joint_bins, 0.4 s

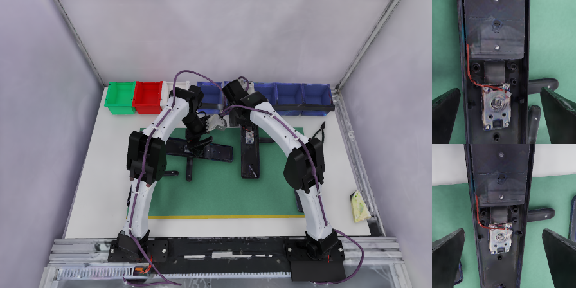R joints 32 132 124 -60 29 26, 466 -96 123, 54 -24 -81, -6 -97 24, 84. L joints -21 133 120 -80 27 63, 378 104 81, -22 -41 -89, -96 -6 26, 84. Camera -104 50 972, 48 -1 -88, -1 -100 1

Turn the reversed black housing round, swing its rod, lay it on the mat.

128 128 128 128 128 128 255 126 114 92 162 123 128 254
